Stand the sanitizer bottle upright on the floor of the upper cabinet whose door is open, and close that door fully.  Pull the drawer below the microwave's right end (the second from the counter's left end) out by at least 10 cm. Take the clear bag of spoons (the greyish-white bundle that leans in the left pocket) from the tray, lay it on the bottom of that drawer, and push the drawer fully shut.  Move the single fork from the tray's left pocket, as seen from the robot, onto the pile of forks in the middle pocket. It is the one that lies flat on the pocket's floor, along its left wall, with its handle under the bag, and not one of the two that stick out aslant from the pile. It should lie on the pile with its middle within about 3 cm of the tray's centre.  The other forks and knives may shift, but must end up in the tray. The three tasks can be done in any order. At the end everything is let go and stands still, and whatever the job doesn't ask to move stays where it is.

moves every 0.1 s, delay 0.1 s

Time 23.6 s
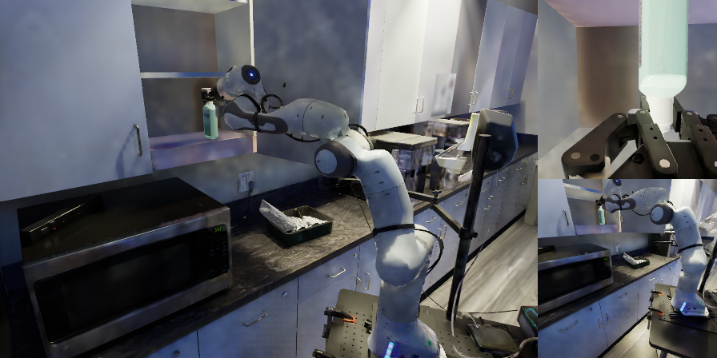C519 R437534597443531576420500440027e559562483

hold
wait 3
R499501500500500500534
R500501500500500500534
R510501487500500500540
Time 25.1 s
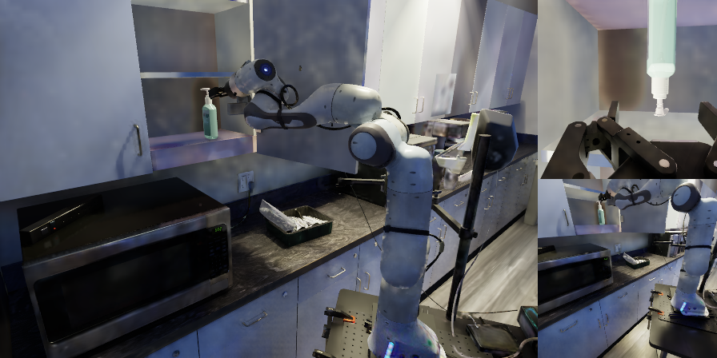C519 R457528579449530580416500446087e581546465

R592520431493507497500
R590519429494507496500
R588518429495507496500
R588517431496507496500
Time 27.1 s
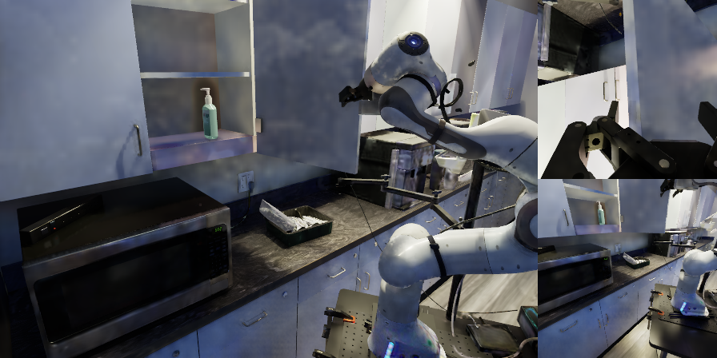C519 R574532527487550586401496487087e656577414

R498501501504496496500
R493500498505496496500
R493500497505496496500
R493500497504496497500
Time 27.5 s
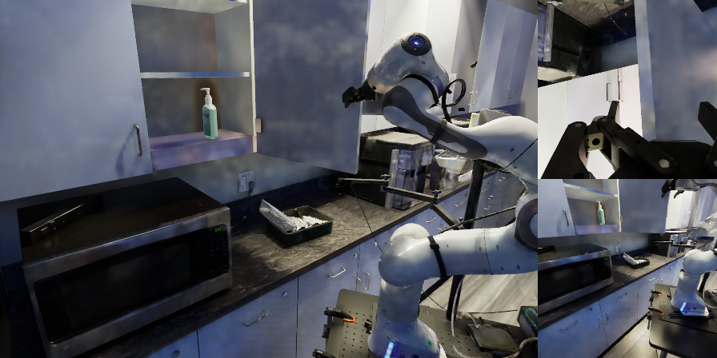C519 R577532528488550586401497488087e656577414

R493500497504496497500
R495500497503497497500
R497501497503499498500
R499500497
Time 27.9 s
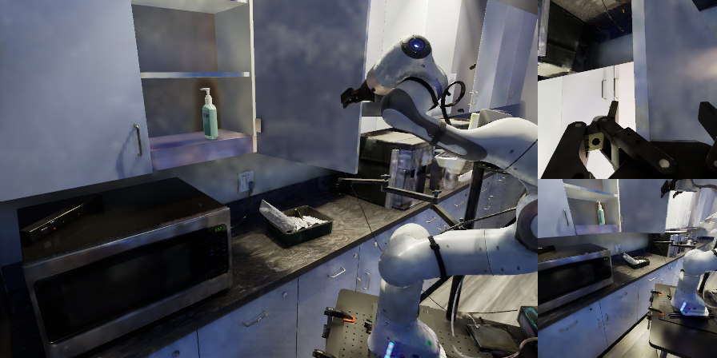C519 R575532528486548586401499484087e657578414

R501500498
hold
hold
hold
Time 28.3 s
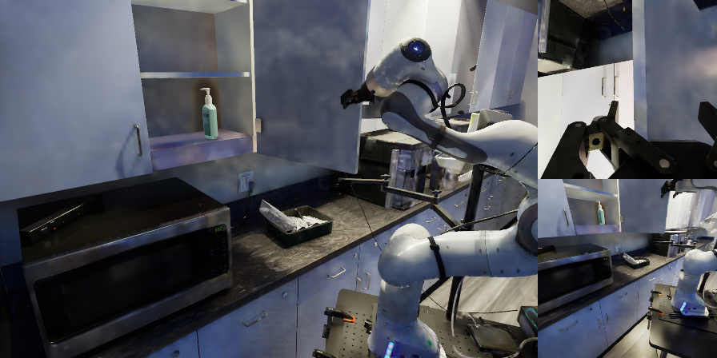C519 R575532527486547587401500484087e656579413

hold
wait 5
R493508513
R488516526
R481522529499499500500
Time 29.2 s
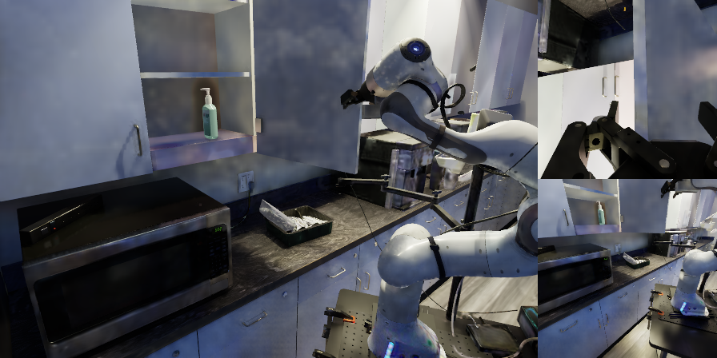C519 R575533528487546588401501484087e656578413

R477524527499498501500
R475517509499497501500
R475509493499496502500
R466502475500493502500
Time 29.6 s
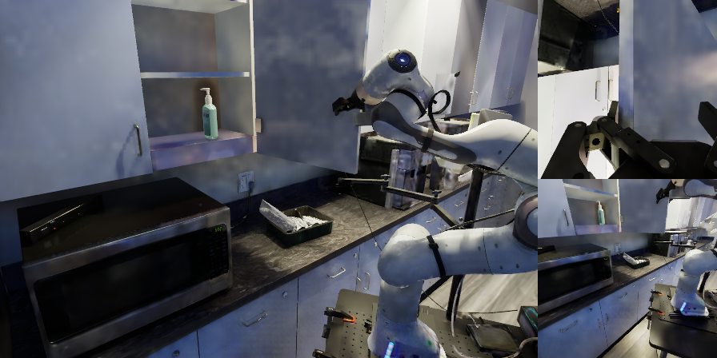C519 R570539535485547587402502483087e655576414

R453501461501489503500
R438501448501485504500
R428502441502482504500
R424503439501481504500
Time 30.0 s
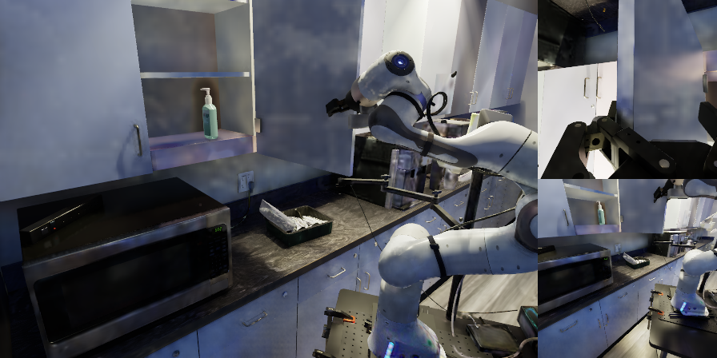C519 R560538526480545587403503476087e656577414

R423504440501480504500
R423505444500481504500
R422505449500483504500e493483515
R419506455499484504500e485475513
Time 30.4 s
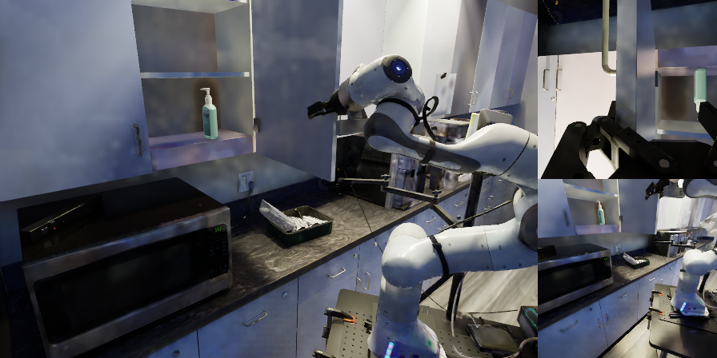C519 R541538510464540584409503459087e658576418

R417506459499485504500
R415506463499486503500
R413506465499486503500
R411504468498487503500
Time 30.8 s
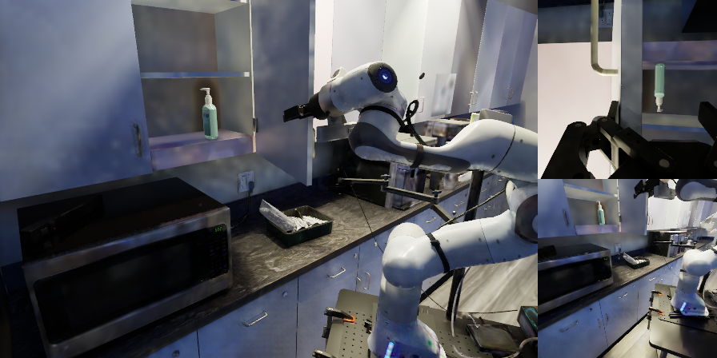C519 R519538500452536580415503447087e653570420

R409503472498487503500
R408501478498488503500
R407500483499488503500
R406499489500489503500
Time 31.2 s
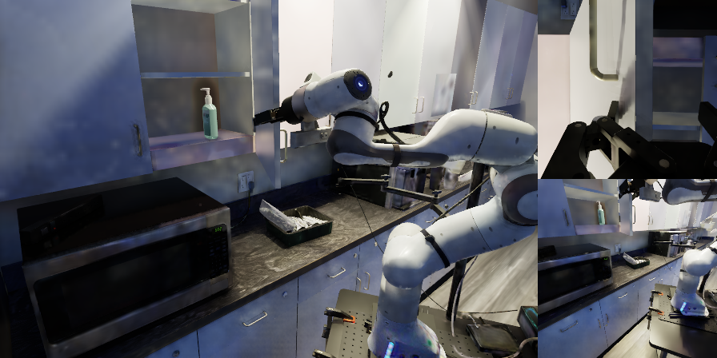C519 R496540493441534573423502436087e643561423

R406498494500490503500
R406497501500490503500
R406496506500490504500
R407495514500491504500
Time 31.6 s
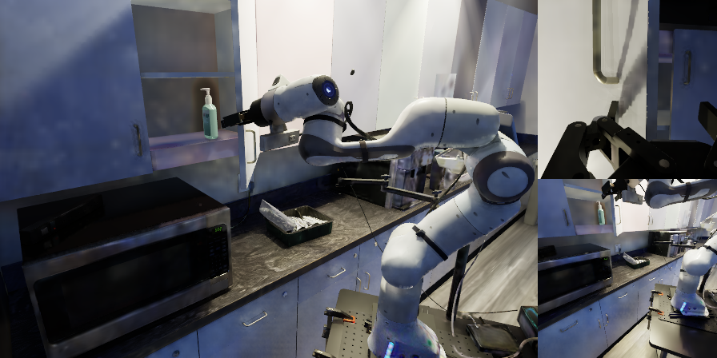C519 R472541491432531566431502428087e628551428

R409494520500491504500
R411494527500491505500
R412493532500491505500
R416492536500491505500
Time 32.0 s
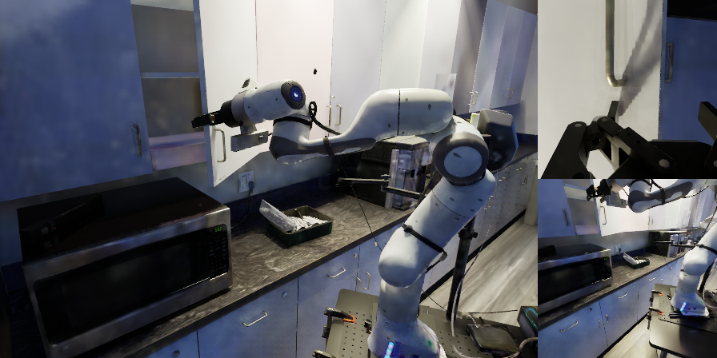C519 R450541497425528560438502421087e609544437

R418492537500490506500
R424491539500489506500
R429491542501489506500
R436491545502489506500
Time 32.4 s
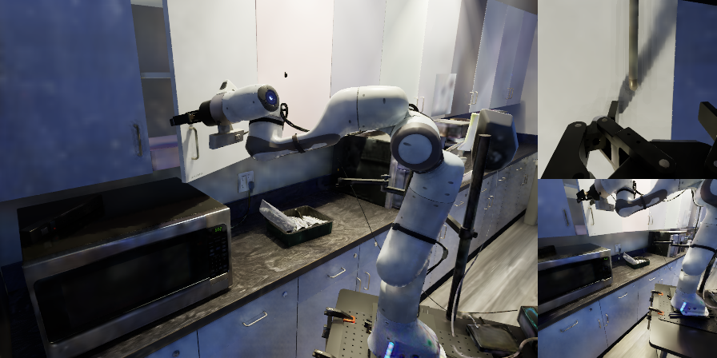C519 R432542507419525553445501416087e593543448

R440490547502488506500
R447491544502490505500
R452491540501493505500
R460491530501496504500
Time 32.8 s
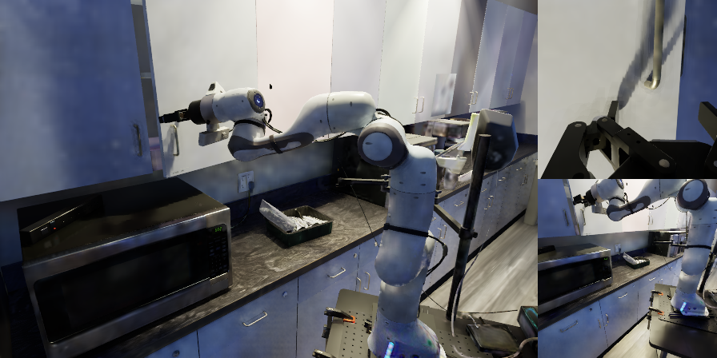C519 R417542523413520544455500411087e577547462

R467490520500497503500
R476490509499498502500
R484490503
R490492499
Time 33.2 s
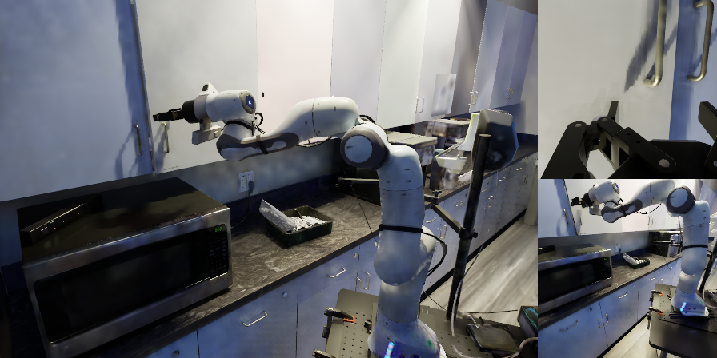C519 R409541530411518542457501410087e569551469

R493494498
R494495497
R494497497
R495498498
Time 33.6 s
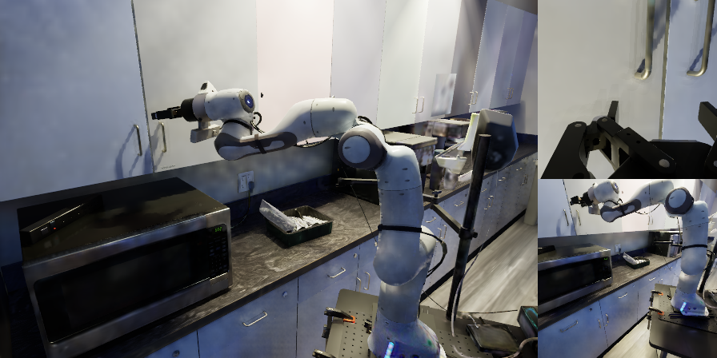C519 R408540530411517541458500409087e568552470

R496500500
hold
hold
hold
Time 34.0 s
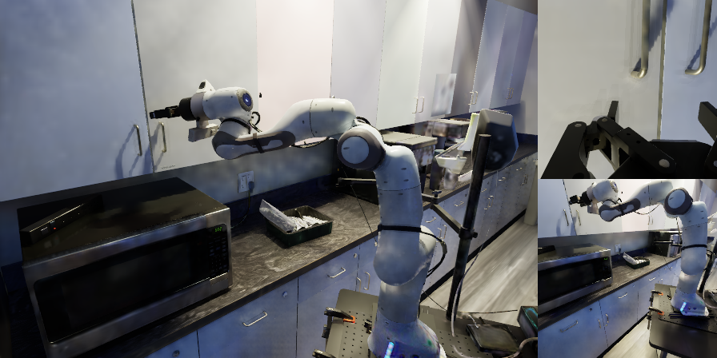C519 R407539530411518541458499409087e567552470

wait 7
R512505487
R522510475501500498500
R537525464501501491500
R551537457500503485500
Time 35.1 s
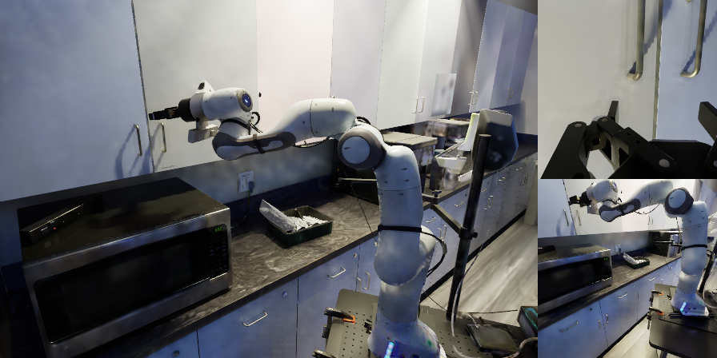C519 R407541527411519541458501409087e568551469

R561552458500505476491
R567563459500507468491
R569570460501507464487
R569572461501507463495
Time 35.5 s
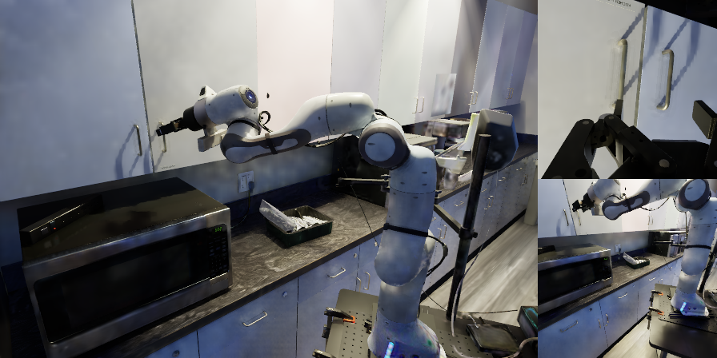C519 R418554515419539544456510410077e578546459

R568572464501506464490
R565571468502506464495
R563571471502506465490
R560571474503505466494
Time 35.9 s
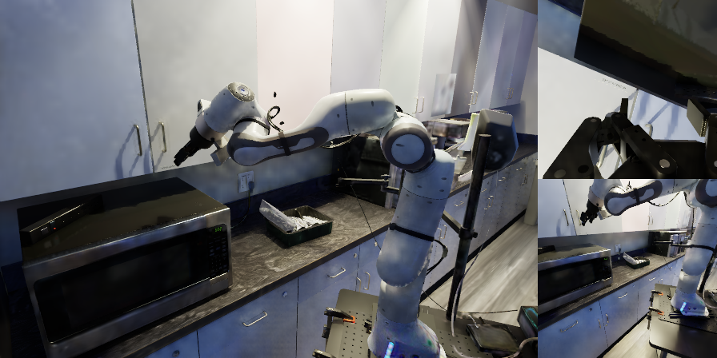C519 R434575503443567548458527413067e587543450

R556572478504505468491
R554572482505504470495
R551573488507503472492
R548574492509502473500
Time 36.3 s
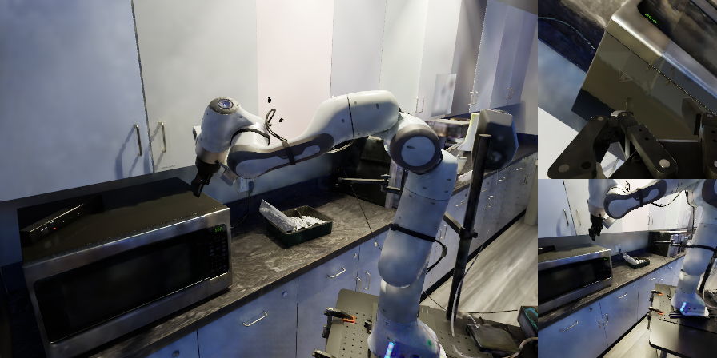C519 R450598494472582550467541415057e588543447

R544576497510501475493
R541577499511501476500
R538578502511501479494
R536578504512500481500
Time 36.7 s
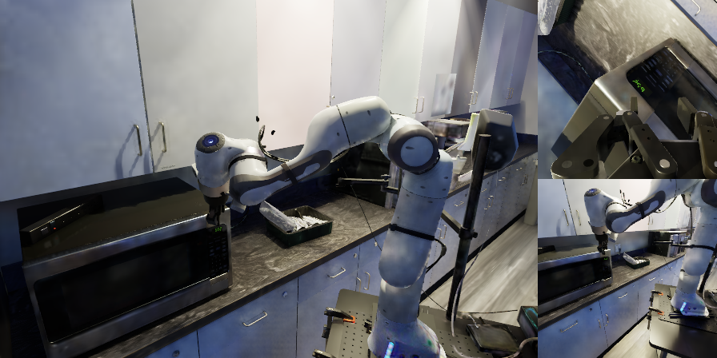C519 R464621490496583555482554418049e584544448

R534579507512499483481
R533579509513499484484
R531580510513498485487
R529580511514497486500
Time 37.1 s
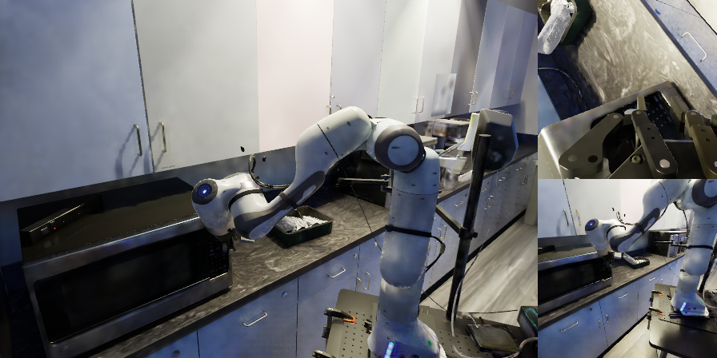C519 R475645490512577563497564423032e576546452

R528581511513497487500
R527581511513496487500
R527581511513496487500
R526582512513496487500
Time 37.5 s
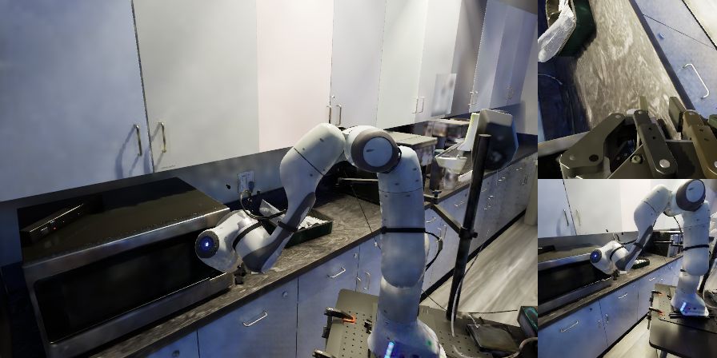C519 R485669492523566572513571431030e563551458

R525583513513496488500
R525584513513495488500
R522583514513495489500
R517582514513496489500
